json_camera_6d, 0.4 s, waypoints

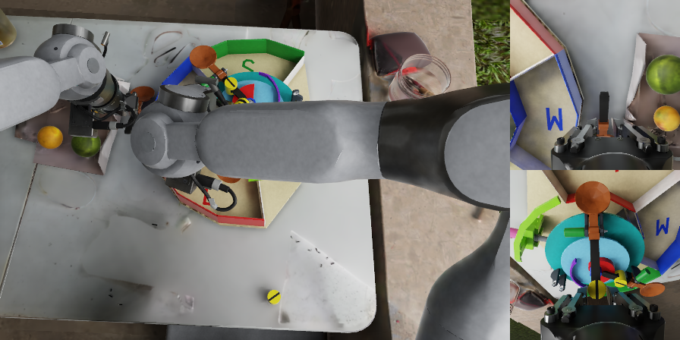R -28 -113 787, 23 -26 94, -93 -34 14, 26. L -271 -121 935, 1 11 99, -100 -6 2, 22. Camera 896, 0 -37 -93
{"right": {"position": [-0.028, -0.113, 0.787], "rotation": [-0.279, 0.904, 0.324, -0.931, -0.337, 0.138], "gripper": 0.026}, "left": {"position": [-0.271, -0.121, 0.935], "rotation": [-0.066, 0.992, -0.108, -0.998, -0.064, 0.021], "gripper": 0.022}}

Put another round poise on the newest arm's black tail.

{"right": {"position": [-0.028, -0.107, 0.793], "rotation": [-0.276, 0.905, 0.322, -0.932, -0.334, 0.140], "gripper": 0.000}, "left": {"position": [-0.271, -0.122, 0.935], "rotation": [-0.065, 0.991, -0.113, -0.998, -0.064, 0.014], "gripper": 0.021}}
